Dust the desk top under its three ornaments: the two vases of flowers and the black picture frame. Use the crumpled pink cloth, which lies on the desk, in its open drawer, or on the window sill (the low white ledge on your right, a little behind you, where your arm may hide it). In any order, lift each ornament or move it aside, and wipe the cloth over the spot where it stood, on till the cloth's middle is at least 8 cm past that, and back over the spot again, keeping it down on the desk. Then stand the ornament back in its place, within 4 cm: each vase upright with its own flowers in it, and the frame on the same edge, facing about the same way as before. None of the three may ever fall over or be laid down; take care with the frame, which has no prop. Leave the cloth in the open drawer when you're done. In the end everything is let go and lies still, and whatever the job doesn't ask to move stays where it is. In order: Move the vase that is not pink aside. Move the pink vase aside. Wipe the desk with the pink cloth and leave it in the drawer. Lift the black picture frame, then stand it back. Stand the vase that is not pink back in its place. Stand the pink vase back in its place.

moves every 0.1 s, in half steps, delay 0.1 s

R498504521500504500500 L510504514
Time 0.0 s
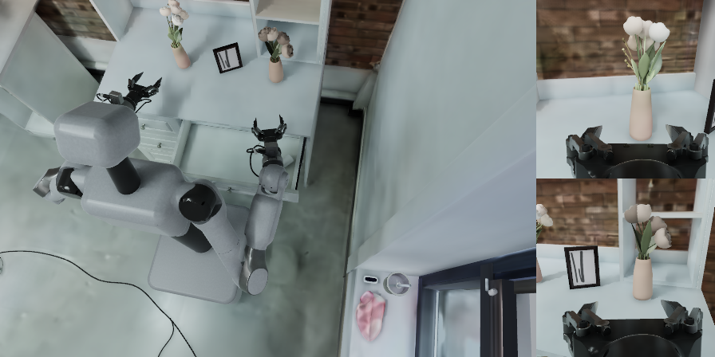C570 R472813437487525596599501513088e459828283 L351815488530527591595499469089e264826364

R498510542500510500500 L520510525498498501500
R493516578500516500500e543518558 L535520546e519500569
R490522604498522501500e554528588 L547522563496498501500e523496589
R481528621496524501500 L549528571495496506500
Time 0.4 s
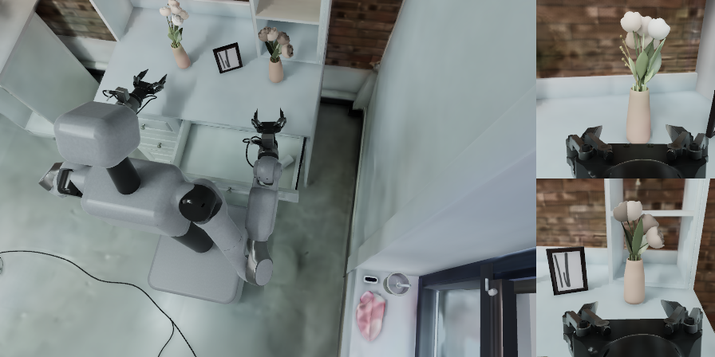C570 R472816452500526597600501500088e463832296 L358818496528529591596499471089e268827373

R481526629498526501500 L553524569
R492526628501524502500e513540645 L543520552496498501500e528490569
R501532623499522503500 L529516539e508474558
R509530596498518501500 L515504521
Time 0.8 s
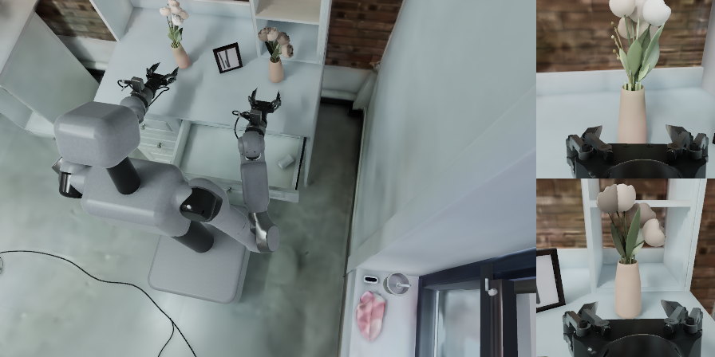C570 R472821475517527595598501482088e466840319 L366822506526531591596500472089e275828385

R507524569498514501500 L504504507
R508514533498508501500e513494536 Le487482512
R499504511e524488509 Le487482512
R504498501
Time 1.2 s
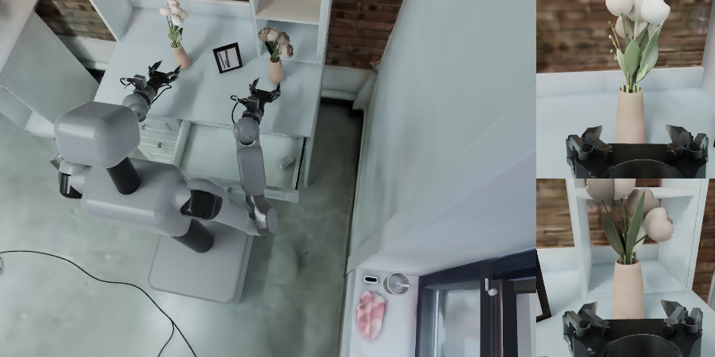C570 R474825486524528593597501474088e464843333 L367822508526531591596500472089e274825389

hold
hold
hold
hold
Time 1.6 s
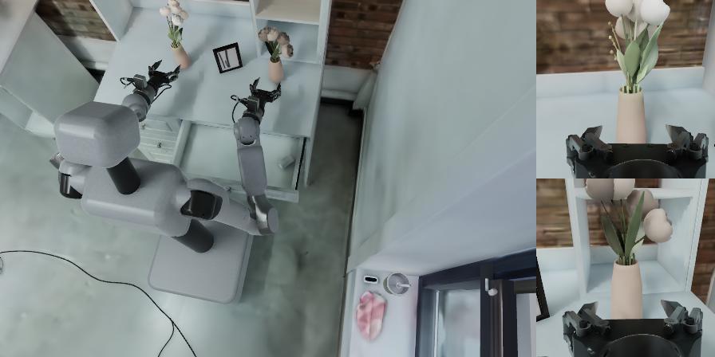C570 R474825486524528593597501474088e466842334 L367823508526531591596500472089e274824390

hold
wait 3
R503504518498500501500 L505506515
R506508534496500501500 L508512531
R511514549492500502500e531480551 L512516546e511484536
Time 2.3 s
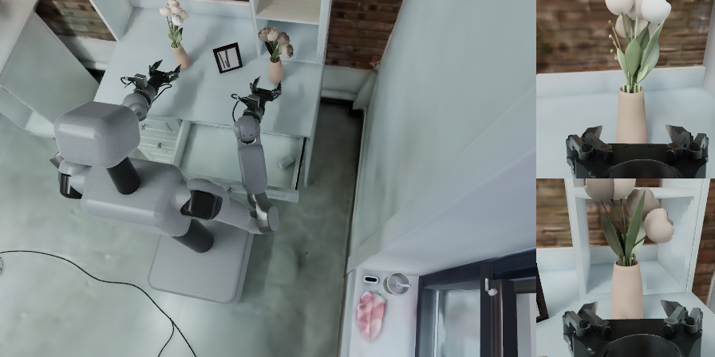C570 R475825490525529593597501474088e467841337 L367824511526531591596500472089e275824392

R512520559492500502500e541472558 L515518556e514480544
R520516559 L516520558
R517524555 L518520557
R515522548e528474535 L515518548
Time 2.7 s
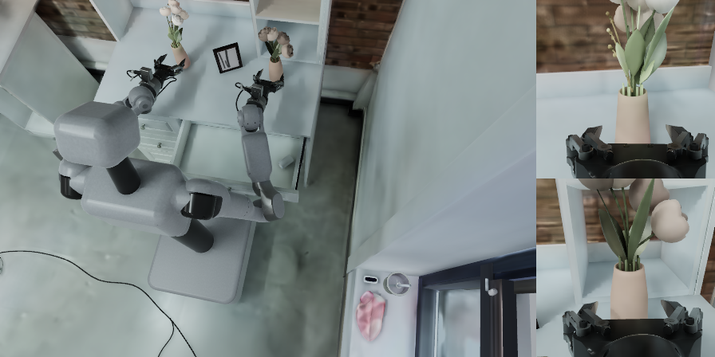C570 R478829501524532592597501474088e472837347 L371828522526531591596500472089e278821399

R511518543e535470531 L511514543e516486531
R512510526497500499460 L508508525500500500460e505482524
R504508511498500501460 L504504513501500502460
R499504504500500500460 L503502503500500500460
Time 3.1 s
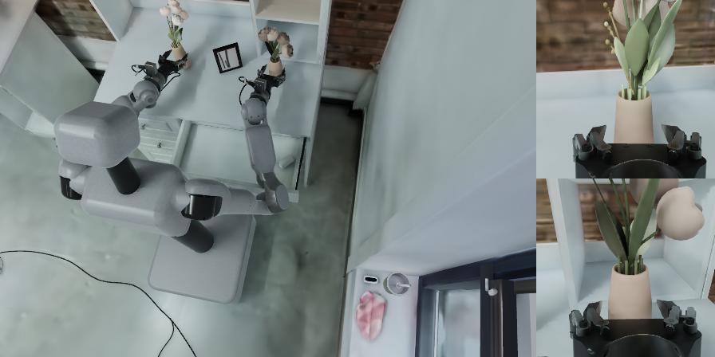C570 R480831507524532591597501474060e476833352 L372829528526531591596500473058e281820403

R498504501500500500460e516488499 L503500501500500500460
R497504499500500500460e516488499 L502500499500500500460
R497504499498498501460 L504500499500500500460
R497504499 L504500499500500500460
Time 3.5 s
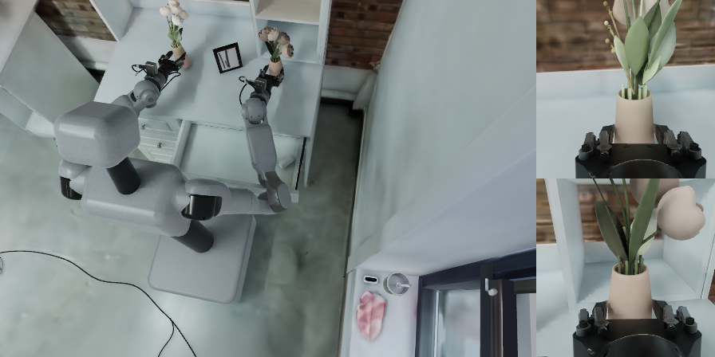C570 R480831507524532592597501474060e478832352 L372830528526531591596500473054e281820403

hold
hold
hold
hold
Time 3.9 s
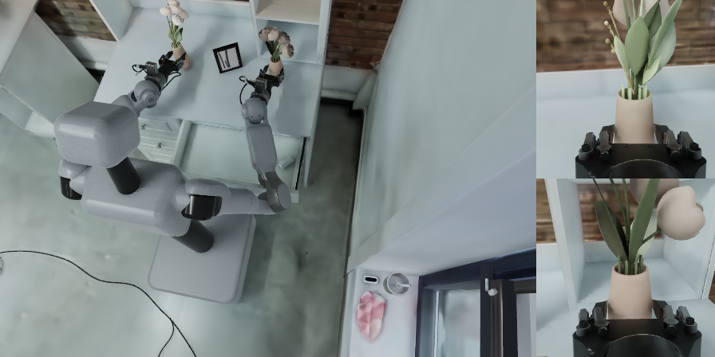C570 R480831507524532592597502474060e478832352 L372830528526531591596500473054e281820404

hold
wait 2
R499484498 L499480503
R503464497 L495462504
R518456484502506499490e530476497 L483454520502498499490
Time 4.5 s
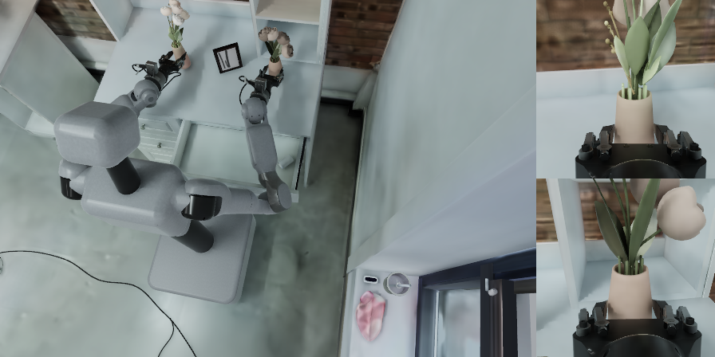C570 R479831507523534591597502475060e479831351 L373829528526533591596501472054e281819404

R535450470506512498490e539470484 L469456535504494499490e491472519
R547462450505514496490 L450476555502488499490e493470523
R555478435503516497490 L436488570502486499490
R573484417504522499490 L422494585502482499490
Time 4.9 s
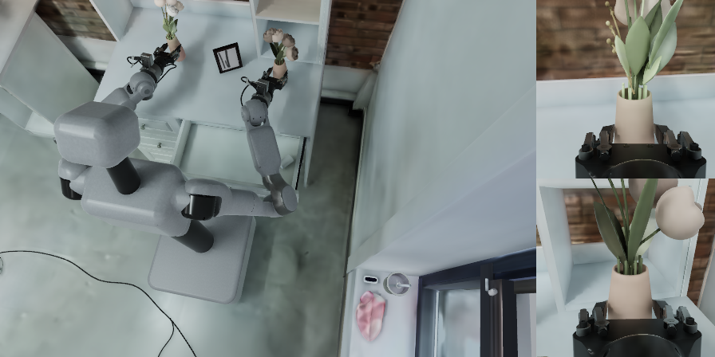C570 R488827496532535588594501465060e485827344 L365824538521532593598501478054e281815408

R582478406506524498490e541466424 L411492597502480499490
R577480409504524499490e549454428 L416488593502482499490
R569478420503520497490 L422488585502482499490
R549488441504514499490 L440498565502486499490
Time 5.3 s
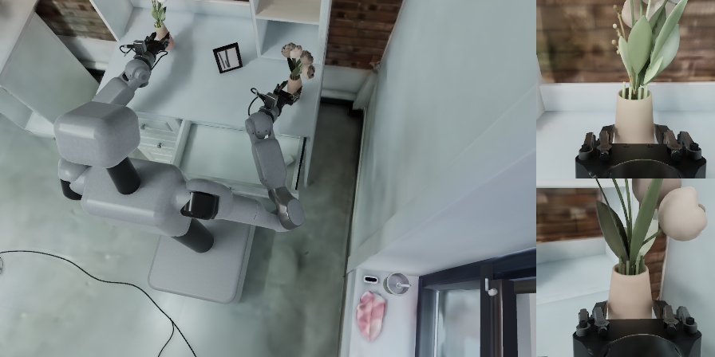C570 R503827478546535582587502451060e491823332 L348824555509532594600501491054e283812413

R543492455503514497490 L456504547502490499490e510482518
R522506476504508499490e514480479 L475518527e503490510
R510514493e516480485 L489526512
R508516498 L497526503
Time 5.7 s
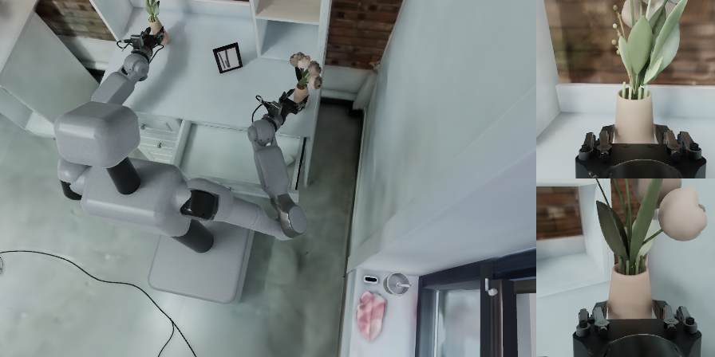C570 R508830472551534579584502446060e493820325 L343827562505531595600501495054e285810415

R504510501 L498522501
R504504501 L498508501
R504504501
R504504501
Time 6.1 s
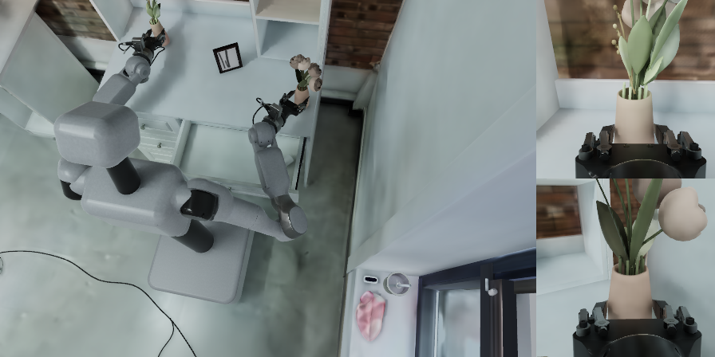C570 R509831472551533580584502446060e493819325 L343829562505531595600501495054e286811415

R504504499
R502504499
R502504499
R502504499
R502504499
R502504499500500500529 L497502499500500500535
R501504497500500500529 L497502499500500500535
R490494480499500498524 L497492478500500500530
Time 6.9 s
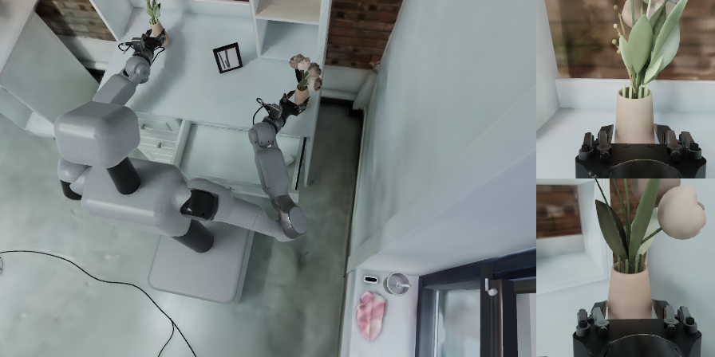C570 R509832472551533580584502446071e493819324 L343830561505531595600501495067e285811414

R477474467502500499508 L500482458500500500512
R463466449 L502472432
R453460435 L506466417
R464462425502502499500 L533456410496518499500
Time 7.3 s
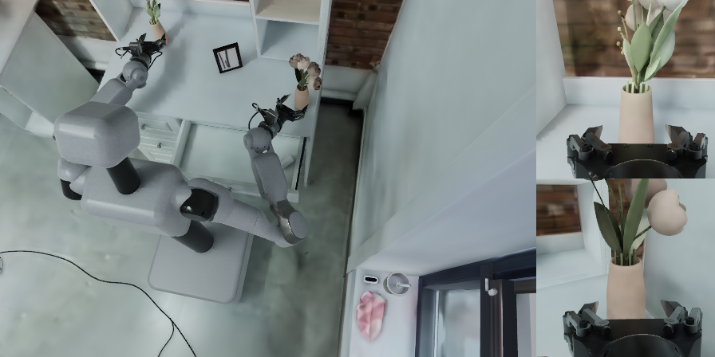C570 R503829461551534579583501445087e493817316 L341826549503532595600501496088e278810409

R481466420501506502500 L556448411490534501500
R520478410497516505500 L568432414489542504500
R547486402494524506500 L580428414487548504500
R564488396494528506500 L591426424489548504500e462420512
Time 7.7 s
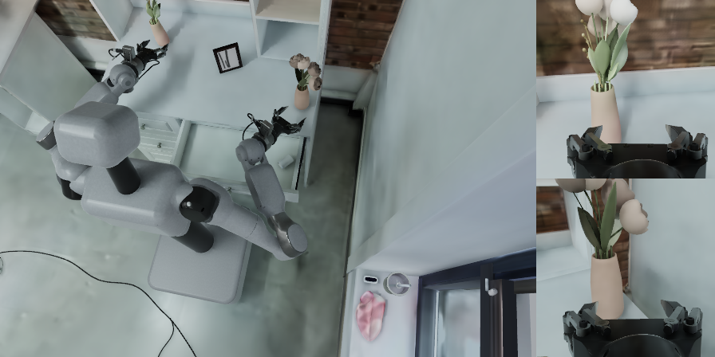C570 R506826442559539571576502435087e491814304 L356818530530543585594501466088e268803406

R566490394494528508500 L594428433489546505500e477418526
R564496390492530509500 L597442443489550512490
R561498387492530509500 L599444455490554514490
R552504385493530511500 L595452468491552518482e518334559
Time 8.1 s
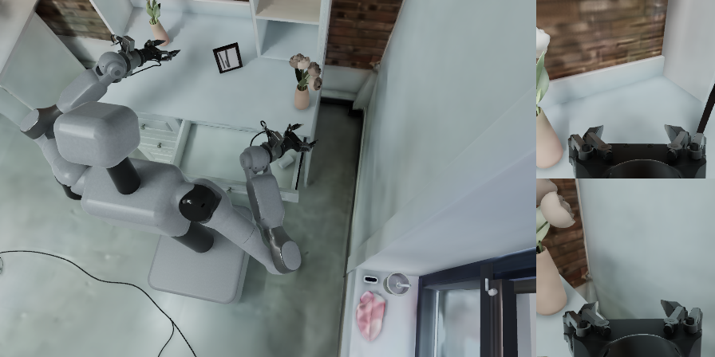C570 R520828419569548554561502421087e485812292 L378807516557553563574500433080e266783412

R547508381495530510500e461486437 L597454476491552519487
R539512381495528512500e458476431 L603462481491552519481
R534516379496528514500 L601468488493550517487
R529520376497528516500 L595496504495534512487
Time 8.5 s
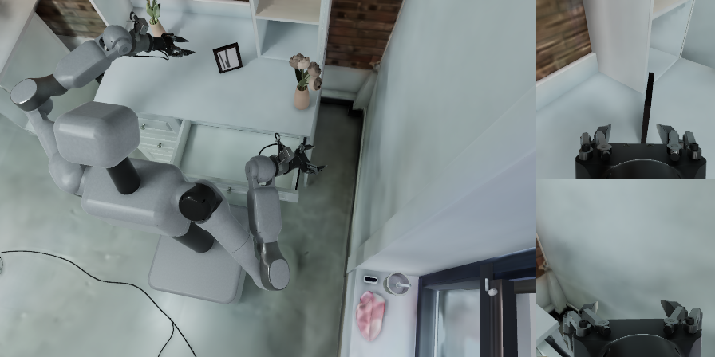C570 R528832397573557538545503411087e476811280 L398801508569563536545501411061e276759423

R522524376497528516500e443464432 L591520518498516507493e596464546
R522524376498528513500e451448431 L570536516499508504494e572474530
R520526376495526512500 L545534517
R520530376496528514500 L517520514
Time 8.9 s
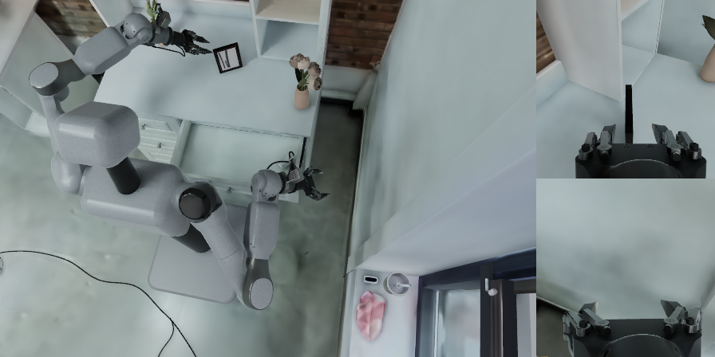C570 R533839370571567522525505403087e464805267 L415805510570567526533501406050e292752432

R523532380496528514500e456450453 L505508503
R525534379496528514500e467434456 Le507464496
R526536375493528513500 Le509456495
R527538377496532508500 L495498504
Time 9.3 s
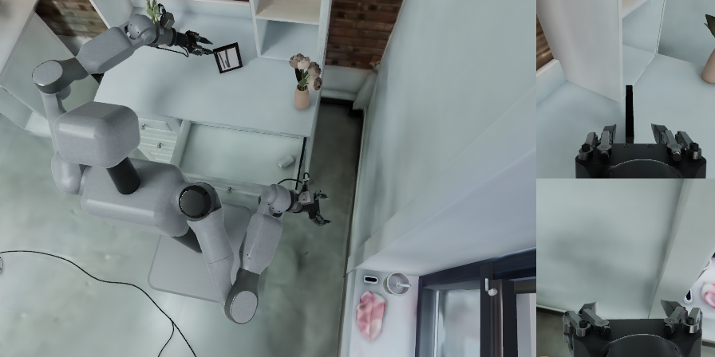C570 R536848345565575506505503400087e452797257 L417807511570567525533500406049e295750432

R526540381499532503500e453474477
R526544381500532500500e456472478
R527546378500532500500 Le511460495
R526550381501534502500 Le513454494
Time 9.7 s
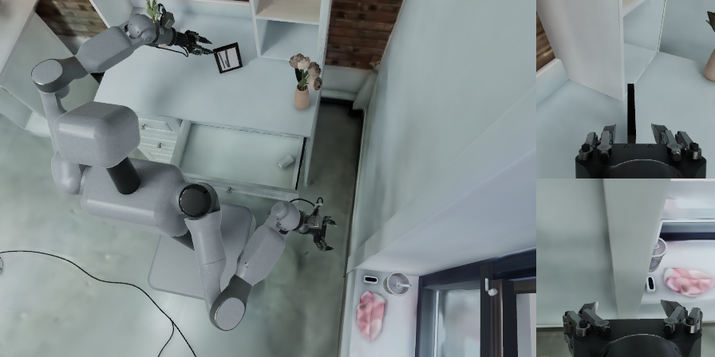C570 R542859316562578489479502402087e442793253 L417807511570566525534500406049e296747432

R526550381500534500500 L497500503
R530556388502532499500e493498498
R530560388501534502500e506498500
R536566393498534501500 Le513468494
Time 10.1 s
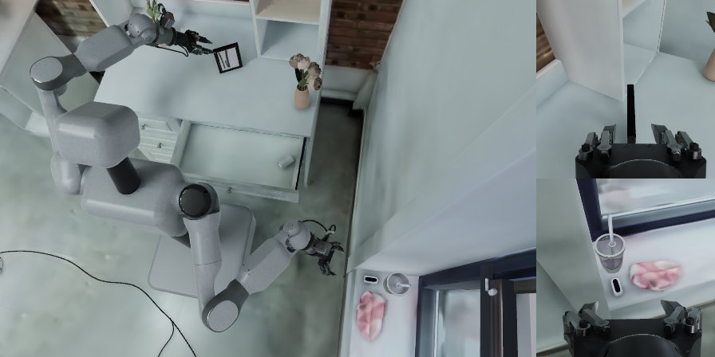C570 R547871292556579474456502410087e439795253 L417807511569567526533502406049e297742431

R541574403500534500500 Le513464494
R547582414500522500500 L495500504
R553586421500510500500
R553596427
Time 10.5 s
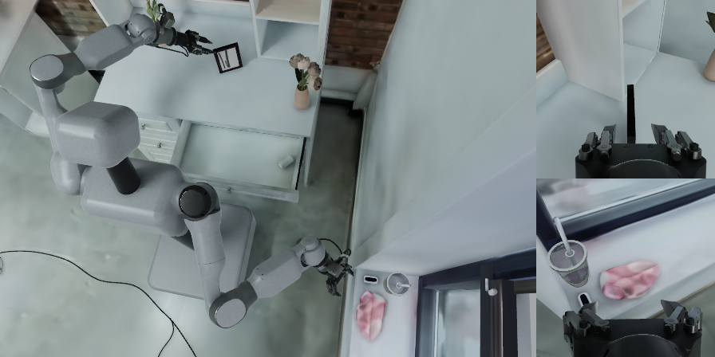C570 R555885276551579467443502418087e442800256 L417807511569567526533502406049e298739431

R555598435 Le511474495
R553594448 Le513470494
R551590455
R539566471
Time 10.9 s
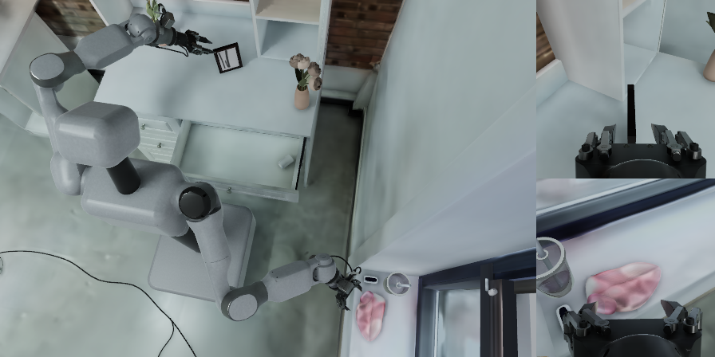C570 R565905264551579466442502418087e449806261 L417807511569567526534502406049e300737430

R526544477
R518520490
R510504499 Le510484497
R508496506 Le508486498
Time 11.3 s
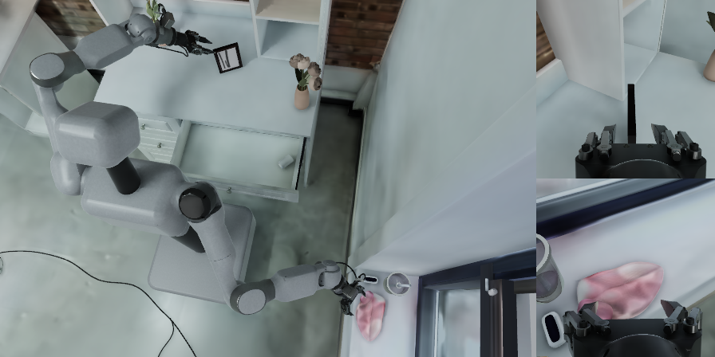C570 R569914259550579465441501419087e454810265 L417807511570567526534501406049e300736430

R509494508
R509494508
R506496506
R506496505
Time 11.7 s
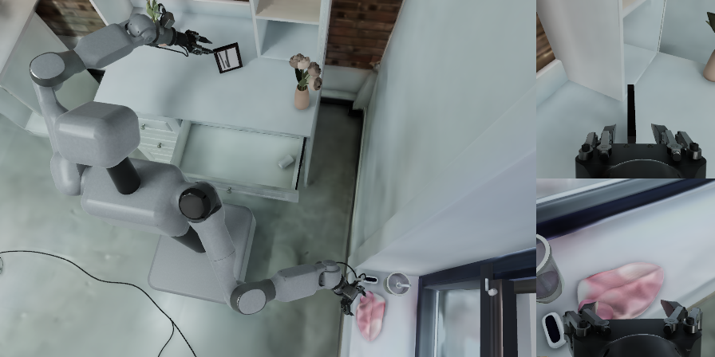C570 R570914260550579465442502419087e454810265 L416807511569567526534502406049e301735430

R503498503
hold
hold
hold
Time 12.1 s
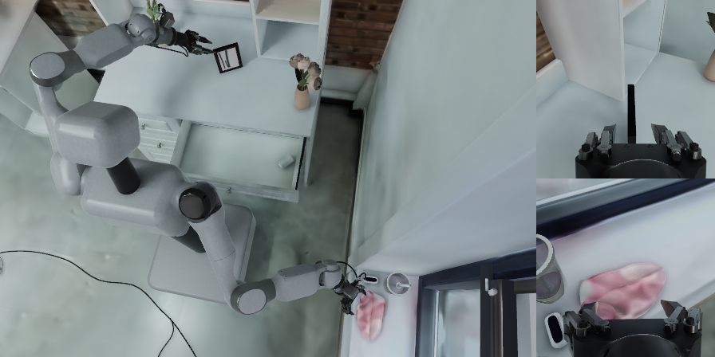C570 R570913260551579465442502419087e456811266 L416807511569567526534502406049e302735431

hold
R508514493500504500500 L514514506
R519530486500510500500 L529528512
R528550475500516500500 L541546517
R534566467500520500500 L546550519
R531568463498522501500 L543546518
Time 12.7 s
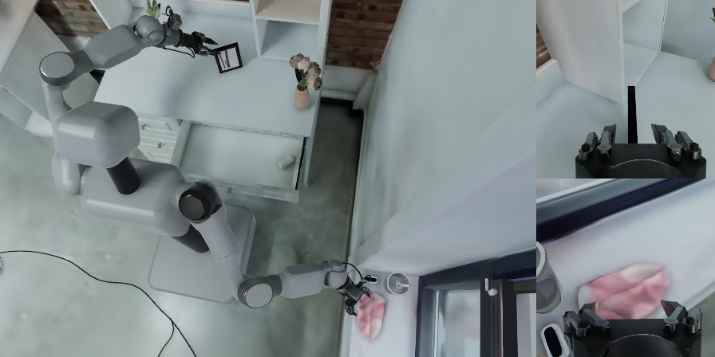C570 R576920258549579462436503423087e461815272 L423813513569567526533502406049e307738433

R526562463499522503500 L538540515
R517550467499514503500 L523524512499500498460
R509540470499506503500 L510512505498500501460
R503538470 L499504504500500500464
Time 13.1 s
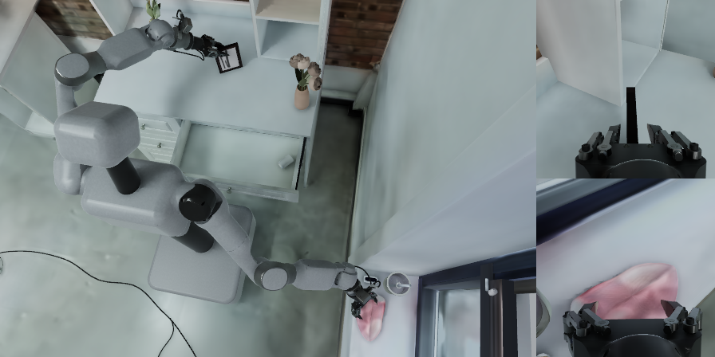C570 R582932252545579458428503431087e473821287 L429819516570567525533501406018e314743436

R506532471 L501502502500500500482
R498520480499502503460 L498502501500500500488
R488512487499502503460 L498502501500500500488
R482512491499502503460 L500502500500500500488
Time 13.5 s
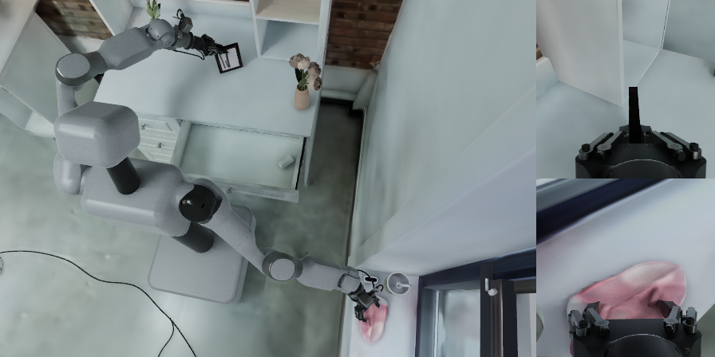C570 R587933250546577457428504430065e478822294 L430819516570567525533501406013e315743436

R473522494502502506460
R470524491502504506460
R479516492501502504460
R477518494501502504463
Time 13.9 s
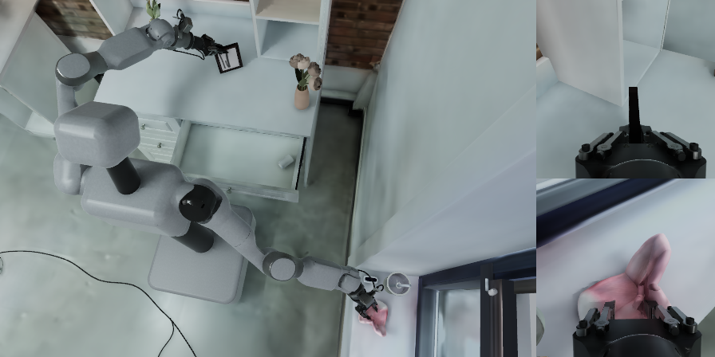C570 R586934250546578457428504431038e479821294 L430819516570567525533501406013e315743436

R477520494502502506463
R477520494502502506463
R475520495
R472504498
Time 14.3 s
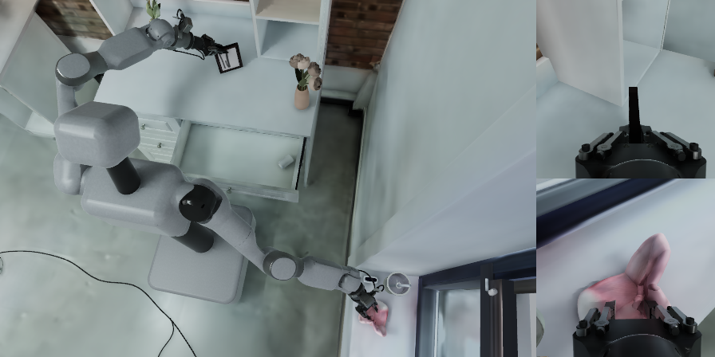C570 R587934249546578456428503431037e478821292 L430819516570567525533501406013e315743436

R469486501
R468460506501500504468
R476436512500500500482
R487422519501498497484
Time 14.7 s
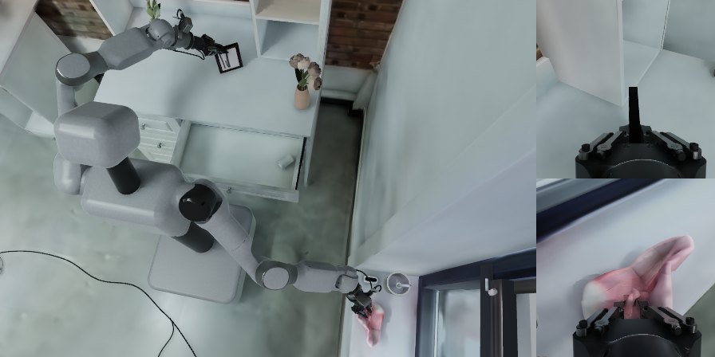C570 R580927249543579455427501432017e472819284 L430819516570567525533501406013e315743436

R488422521502498499484
R500500500500500500484
R500500500
R483492493
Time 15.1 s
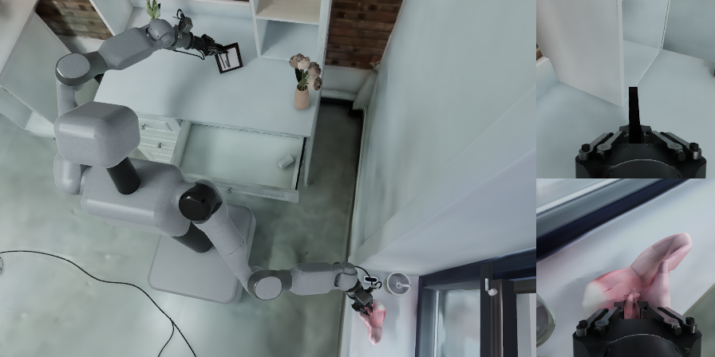C570 R579920252543579456427502432016e467816277 L430819516570567525533501406013e315743436

R496486495
hold
R494502495
R496502495
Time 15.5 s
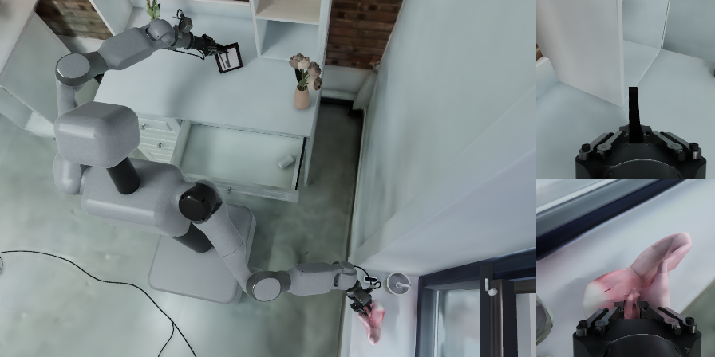C570 R579918251544579456427502432016e466816276 L430819516570567525533501406013e315743436

hold
hold
hold
hold
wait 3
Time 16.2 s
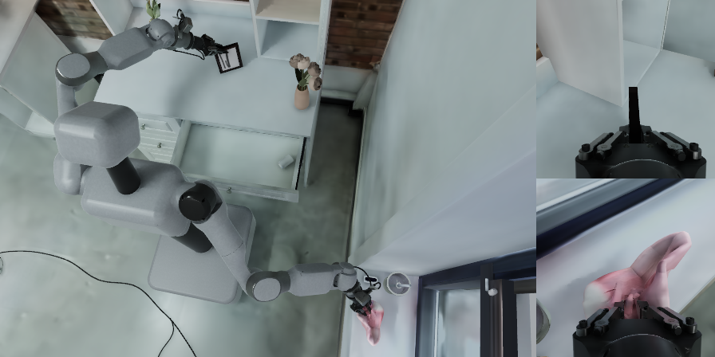C570 R579919251543579456427502432016e466816276 L430819516570567525533501406013e315743436

hold
hold
hold
hold
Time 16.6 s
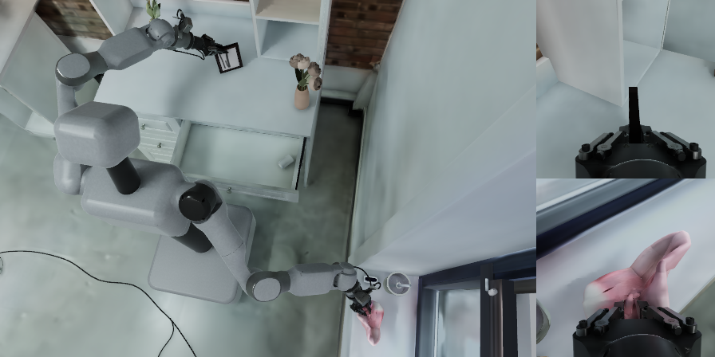C570 R579919251543579456427502432016e466816276 L430819516570567525533501406013e315743436

hold
hold
hold
hold
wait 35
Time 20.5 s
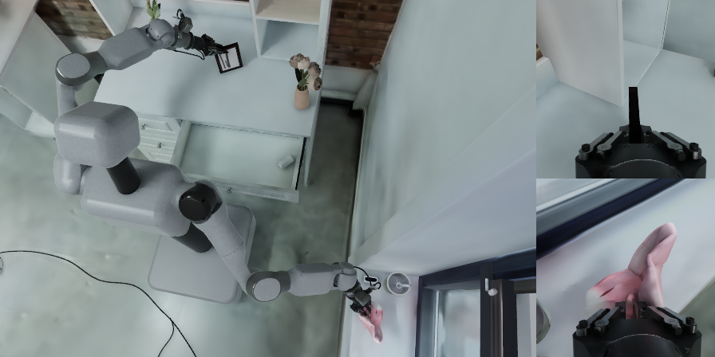C570 R579919251543579456427502432013e466816276 L430819516570567525533501406013e315743436

hold
hold
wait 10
R490486507500498500490
R479472513501494502490
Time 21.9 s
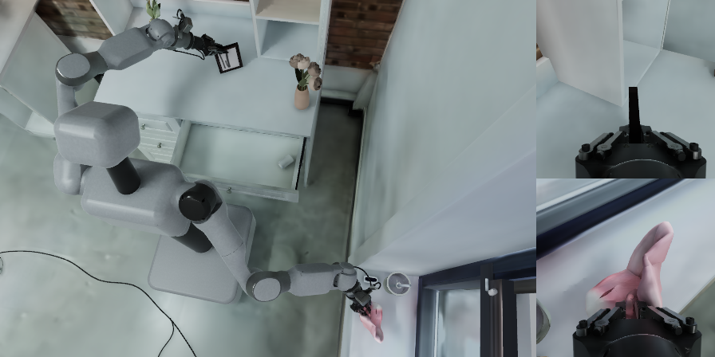C570 R578918252543579456427502431013e464814274 L430819516570567525533501406013e315743436

R459446523501490502490
R445424532500486500490
R437406547502480499490
R432396552502478499490
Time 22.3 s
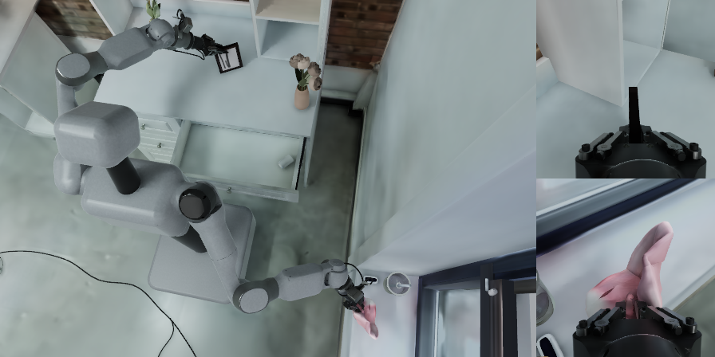C570 R569907256545579460432501426013e455809265 L430819516570567525533501406013e315743436

R434394556502478499490
R434396562502478499490
R439398573502478499490
R441400581500478500490
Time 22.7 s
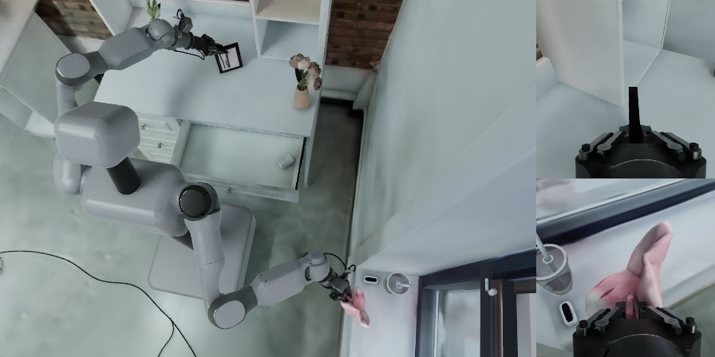C570 R553884269551580469445502416012e439795253 L430819516570567525533501406013e315743436

R451404591500474500490
R455410598502470499490
R464418606500468500490
R469424610501470502490e513442488
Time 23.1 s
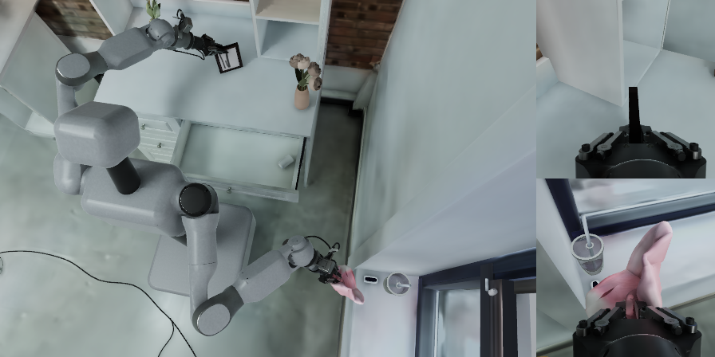C570 R543866288555581479463501407012e434785249 L430819516570567525533501406013e315743436

R476428618501470502490e531448492
R479430615499470498490
R478434620500468500490
R476436618500470500490
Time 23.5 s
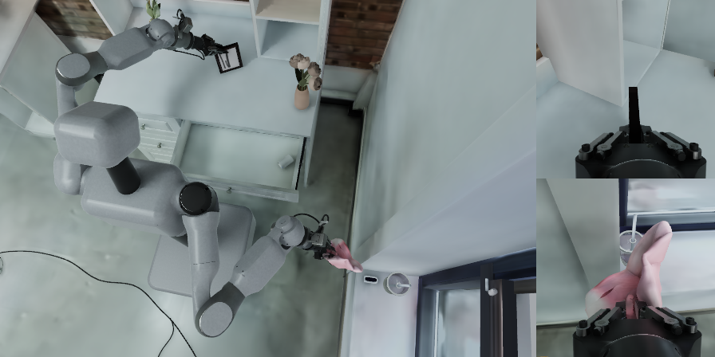C570 R539854310557582491481502402012e439778249 L430819516570567525533501406013e315743436

R476436618500470500490
R470440618500470500490e571460514
R465442618500470500490e577450518
R459448617500468500490
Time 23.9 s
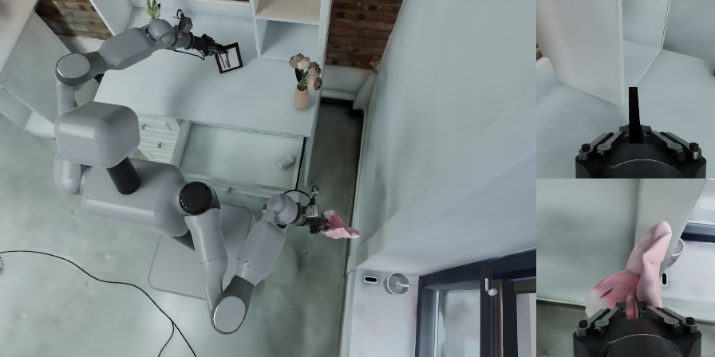C570 R532841338556583505506502400012e454772252 L430819516570567525533501406013e315743436

R456450616499464498490
R452454615499460498490e573458532
R446460615500458500490e574450538 L496482499
R441464613498458501490 L491464499
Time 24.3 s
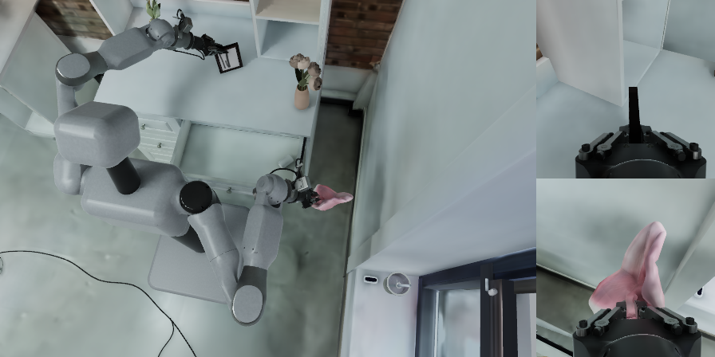C570 R521832363552583520533502406011e470766259 L429819516570567525533501406013e313742435

R437468614499458498490 L472458496500496500490
R436470612499458498490 L457460497501494497490
R432474611500458500490e581484571 L430476490501492497490
R434472612502460499490e581484580 L412486485502490499490
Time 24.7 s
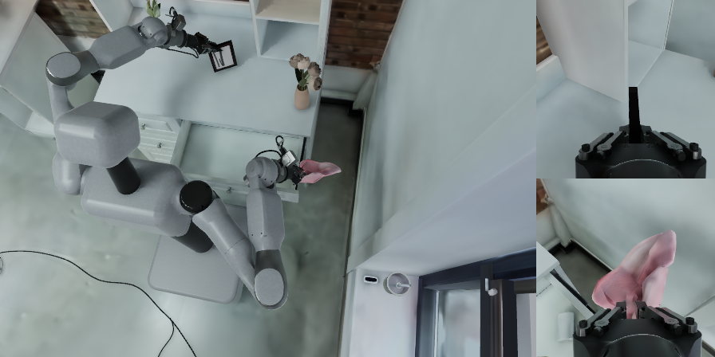C570 R509827384545583533557502418011e484764269 L422815515569567527536501407013e307739433

R429478608500458500490 L390490482500486500490
R431478607499458498490 L380488478499486498490
R429484608500458500490 L375488480499486498490
R426490607500458500490 L374488485502486499490
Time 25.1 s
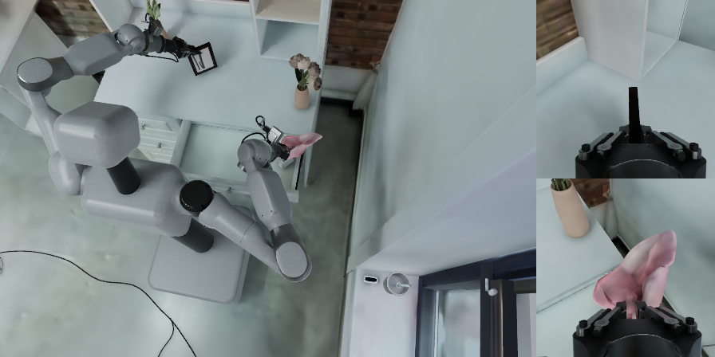C570 R492823407532583545580502440011e500762289 L398814512565568534546501411013e287737425

R425498603500474500490 L374488491502486499490
R423502601502488499490 L373488495500486500490
R413514598502492499490 L373488502500480500490
R414522594 L374486506501476497490e422522432
